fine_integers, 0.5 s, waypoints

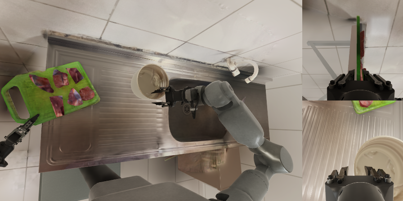R 392 -185 214, 2 35 -94, 98 16 8, 45. L 301 277 135, 79 -62 0, 0 1 100, 22. Camera 286 223 903, 12 -49 -86, 0 -87 50
39232,-18507,21396,-18614,-22236,-4253,4542,30125,27730,13488,14492,7109,7013,2158

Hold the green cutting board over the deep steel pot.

39300,-18529,22885,-18592,-22297,-4249,4652,30107,27741,13467,14533,7045,7001,0
